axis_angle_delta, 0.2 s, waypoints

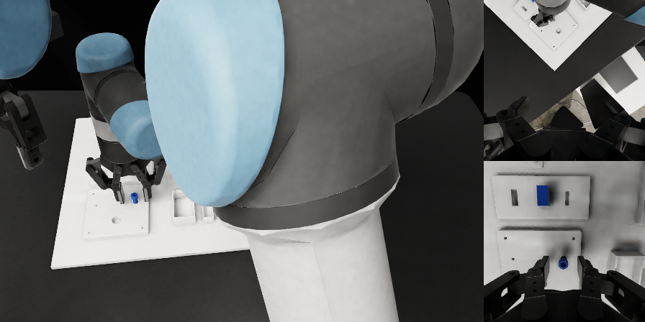R 474 156 41, 0 0 -100, 7 -100 0, 35. L 330 251 295, -1 2 -100, -68 -73 -1, 85. Camera -119 4 697, 71 -5 -70, -6 -100 1

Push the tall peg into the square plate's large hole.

right position: 0.0 0.0 1.1; rotation: 0.47 -0.88 0.02 0.1; gripper: 3.8
left position: 0.0 0.0 0.0
